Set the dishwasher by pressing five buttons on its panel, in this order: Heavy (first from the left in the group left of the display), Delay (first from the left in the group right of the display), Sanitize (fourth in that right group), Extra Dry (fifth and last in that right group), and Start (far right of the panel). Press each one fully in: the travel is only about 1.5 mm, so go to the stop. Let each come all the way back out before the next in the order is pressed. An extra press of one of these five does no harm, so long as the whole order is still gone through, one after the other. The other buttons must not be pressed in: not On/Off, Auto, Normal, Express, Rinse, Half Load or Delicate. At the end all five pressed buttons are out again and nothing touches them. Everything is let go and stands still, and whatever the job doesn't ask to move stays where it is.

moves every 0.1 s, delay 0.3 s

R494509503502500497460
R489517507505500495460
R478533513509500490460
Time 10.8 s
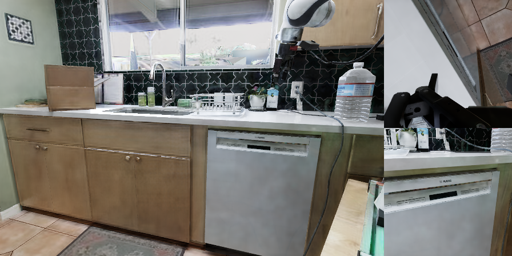C512 R600495482496597523431515430088e656417360

R469547518513500486460
R460560521516500483460
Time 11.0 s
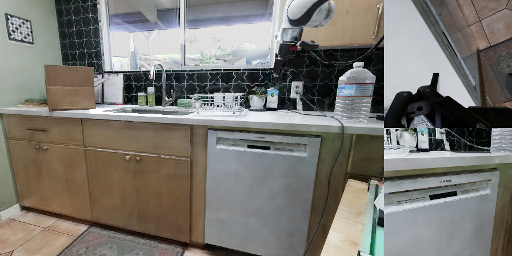C512 R600495482497597524431515429079e656417361

R454568523517500481460
R451572525518500480460
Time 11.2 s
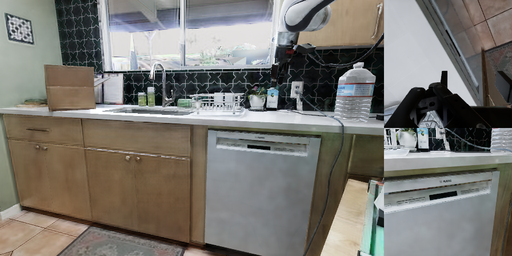C512 R597499484501596529432522430060e654417362

R450573527519500481465
R448572530519500481475
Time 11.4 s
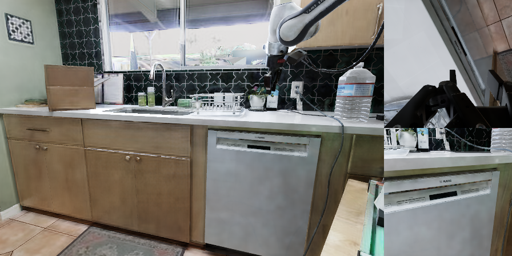C512 R591508486510592537435534432040e648416366

R445570534519500482484
R445568537520501481495
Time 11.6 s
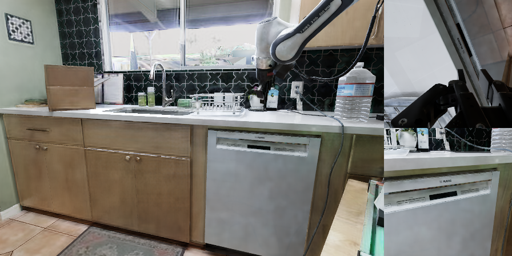C512 R584519487520587545440548435020e641417373

R442568538520501481500
R441569539521501480500
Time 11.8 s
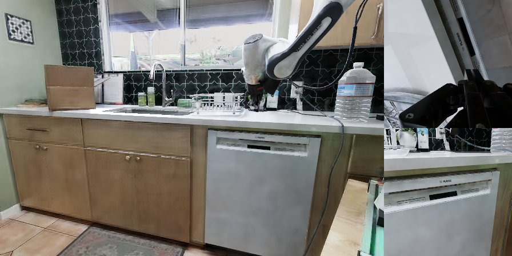C512 R577530489528580554447559440003e632419382

R442571541521501480500
R448568544521501481500
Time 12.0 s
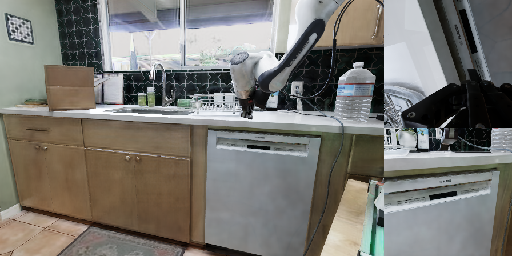C512 R571540492535571561453570445000e622424392

R455565547520501482500
R467554548518501485500
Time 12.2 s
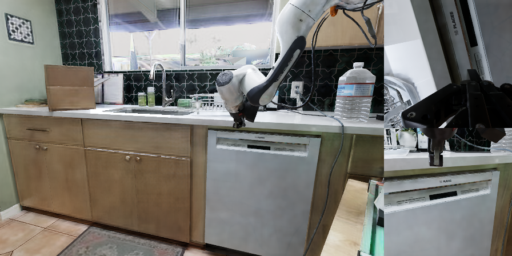C512 R563550496541561568461579452000e611432400

R476543548516501487500
R484527541513501490500
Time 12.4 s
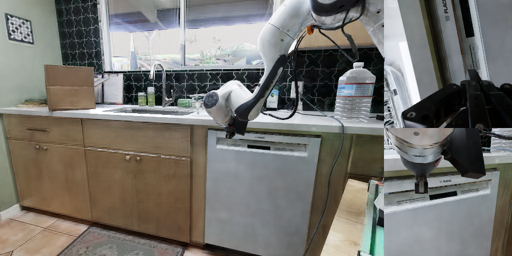C512 R556561499546550573470586459000e599444406

R489515535511501493500
R492504525508501496500
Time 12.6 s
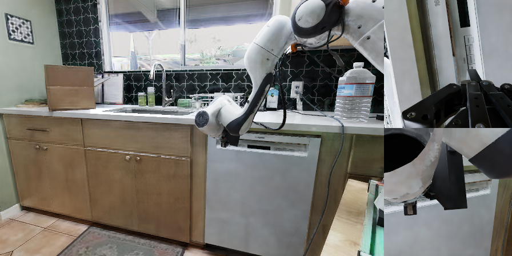C512 R552570504550541576477591466000e591456410

R492497516506500497500
R493494510504500498500
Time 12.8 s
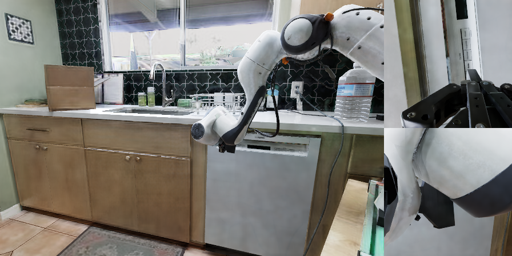C512 R551575509552535578481594471000e586465412

R494493507503500498500
R495493506503500498500
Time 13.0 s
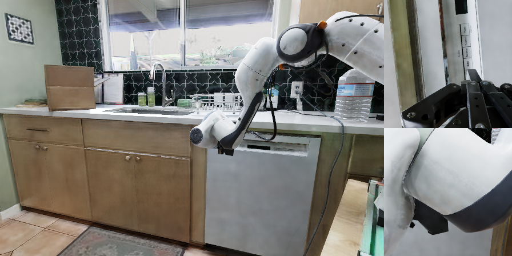C512 R551577512553532579482595473000e585469413

R496494505503500498500
R497496504502499498500
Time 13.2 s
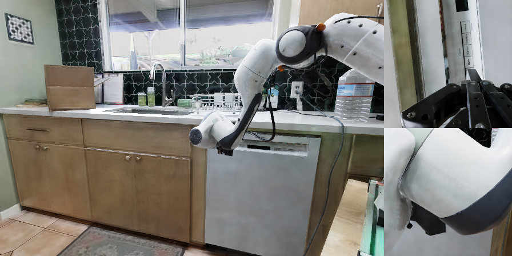C512 R550577513553531579482595474000e584470414

R498498503
R499500502
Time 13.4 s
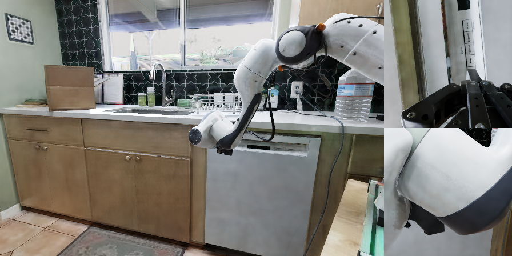C512 R550576514553531579482595475000e584470413

hold
hold
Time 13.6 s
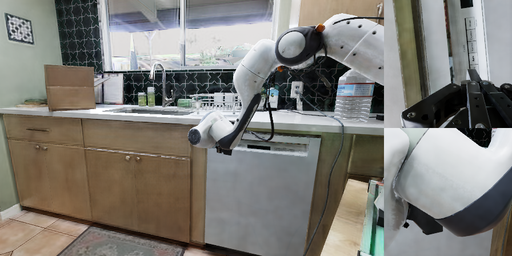C512 R549576514553529580483596476000e584471413

hold
hold
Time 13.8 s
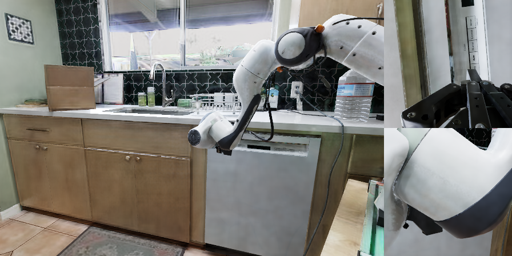C512 R549576514553528580484596477000e584471413

hold
R503504505
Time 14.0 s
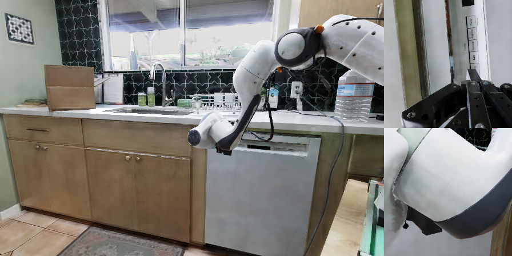C512 R549576515553528580484596477000e583472413

R505509511
R507514517
R508519522
R506520522
R504520522
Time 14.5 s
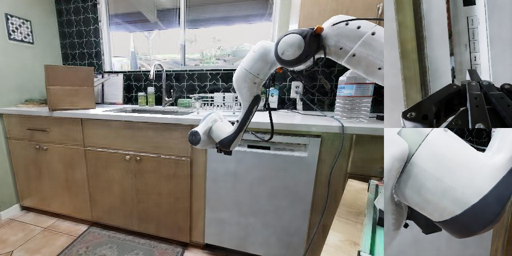C512 R550576516553527580485596477000e583472414

R502516519
R500513516
